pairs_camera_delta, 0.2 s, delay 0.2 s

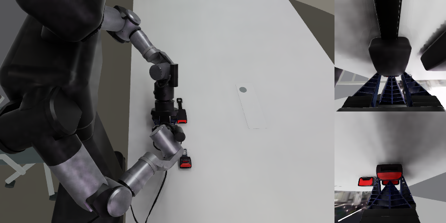R -9 71 1089, -2 -8 100, -100 2 -2, 0. L -9 88 1093, 2 93 36, 100 -3 2, 53. Camera 960, 0 -58 -81

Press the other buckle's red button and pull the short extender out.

R: position x=-1 y=-12 z=+8 rotation rx=+0.2 ry=-0.1 rz=+0.0 | L: position x=+0 y=+0 z=+0 grip=-41
